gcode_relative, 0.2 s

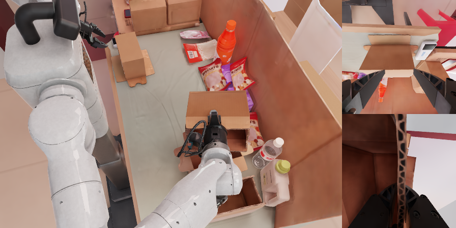R 414 -158 338, 35 89 -28, -6 33 94, 5. L 96 483 175, 67 2 -74, -3 100 0, 83. Camera 159 -496 993, 15 49 -86, 96 -28 0

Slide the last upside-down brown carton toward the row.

T1 G91 G1 X19.2 Y44.6 Z-10.6 A-3.8 B5.0 C2.6 S0.0
T2 G91 G1 X0.0 Y0.0 Z0.0 A0.0 B0.0 C0.0 S82.4
